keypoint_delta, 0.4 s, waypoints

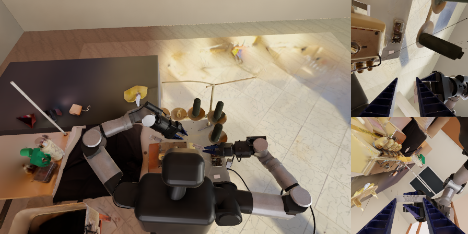R 158 960 433, -92 38 9, -33 -65 -69, 48. L 43 957 516, 71 71 0, 67 -67 32, 35. Camera 1313, -1 83 56, 100 1 0

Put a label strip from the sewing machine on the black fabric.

R500500501486471469515527529 L531459454513480484512490479
